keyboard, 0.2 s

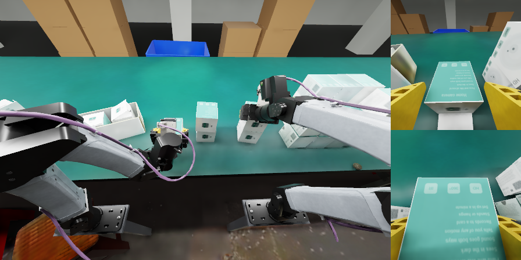R 268 404 425, 12 73 67, 99 -3 -15, 85. L -94 448 371, 0 23 97, 100 2 -1, 93. Camera 548, 1 77 64, 100 -2 0

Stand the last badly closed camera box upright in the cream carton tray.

R> w1 x13
